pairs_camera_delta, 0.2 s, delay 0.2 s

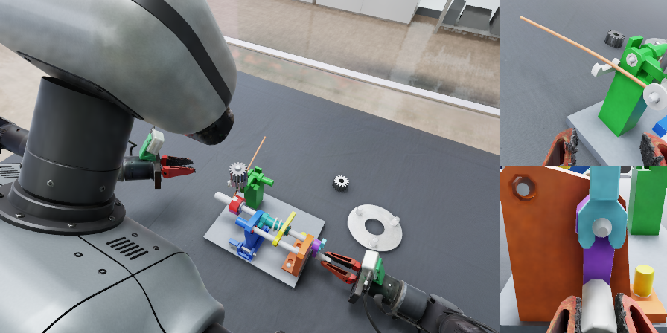R 179 214 663, -86 -38 33, 51 -65 57, 14. L -153 1 727, 94 -4 35, 31 54 -78, 28. Camera 696, 0 -66 -76

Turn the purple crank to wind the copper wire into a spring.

R: position x=+17 y=-41 z=+3 rotation rx=+0.2 ry=-0.1 rz=-0.4 grip=-14 | L: position x=+0 y=+0 z=+0 grip=+1
